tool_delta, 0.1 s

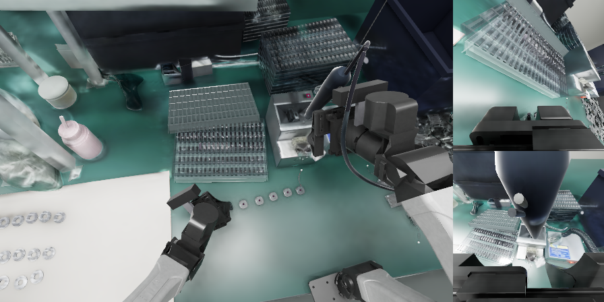R 233 542 284, -22 64 74, 96 2 27, 74. L 0 758 165, 26 59 77, 75 -62 22, 5. Camera 788, 0 91 41, 100 0 0

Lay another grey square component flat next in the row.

R500500500500500500500 L495498500499499499495
